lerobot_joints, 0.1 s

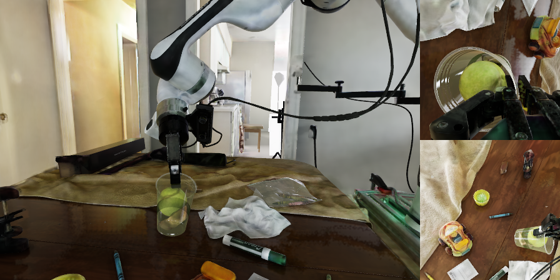R joints -24 36 15 -102 32 108 -42, 567 58 106, -24 70 -68, -16 66 74, 13. Camera 404 543 283, 17 -97 -17, -98 -18 0
{"j1.pos": -23.5, "j2.pos": 36.5, "j3.pos": 15.1, "j4.pos": -101.6, "j5.pos": 32.2, "j6.pos": 107.8, "j7.pos": -41.9, "grip.pos": 14}

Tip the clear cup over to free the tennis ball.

{"j1.pos": -26.3, "j2.pos": 42.8, "j3.pos": 16.3, "j4.pos": -95.0, "j5.pos": 35.0, "j6.pos": 101.9, "j7.pos": -43.9, "grip.pos": 15}
